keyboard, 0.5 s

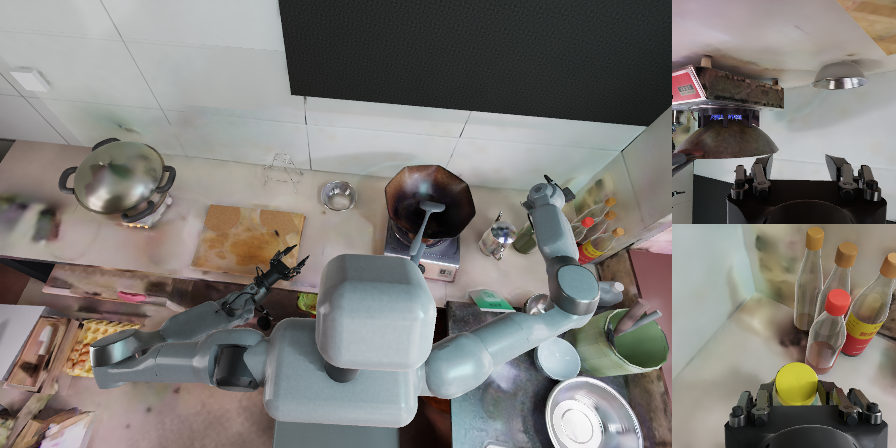R 785 1165 637, 53 81 24, 42 0 -91, 47. L -119 1181 514, 66 17 73, -74 0 67, 62. Camera 1368, 0 88 47, 100 0 0

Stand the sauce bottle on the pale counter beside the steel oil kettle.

R> d2 r2 w2 x45
